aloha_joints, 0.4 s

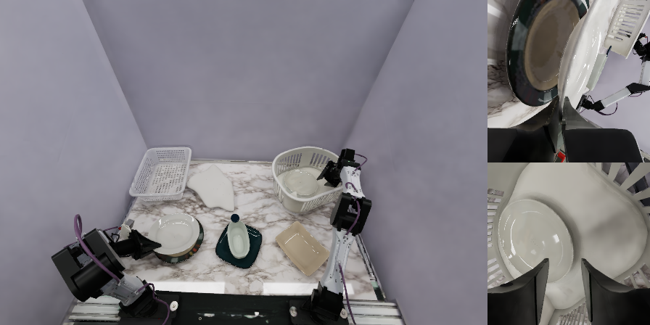R joints -19 144 135 -48 -14 18, 569 -445 89, 57 6 -82, -44 -82 -36, 46. L joints 49 86 36 -50 58 11, 193 324 86, 58 -62 -53, 38 -37 85, 6. Camera -127 -23 902, 71 1 -71, 3 -100 2
[0.859, 1.499, 0.625, -0.880, 1.020, 0.195, 0.07, -0.336, 2.515, 2.362, -0.843, -0.241, 0.321, 0.51]

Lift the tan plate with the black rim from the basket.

[0.859, 1.499, 0.625, -0.880, 1.020, 0.195, 0.00, -0.336, 2.509, 2.339, -0.844, -0.264, 0.324, 0.51]
